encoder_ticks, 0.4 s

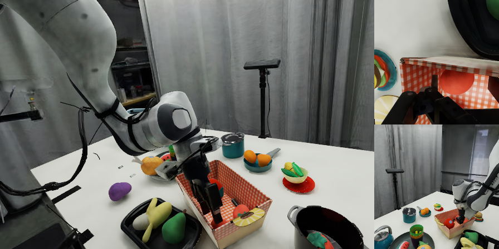R joints -15 23 -1 -130 -39 145 39, 475 -199 66, -15 -35 -93, 35 86 -38, 69. Camera 186 -465 464, 66 68 -31, 67 -72 -16
1872,2310,2035,571,1607,3698,2487,69

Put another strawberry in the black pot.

1870,2356,2024,600,1596,3717,2497,69
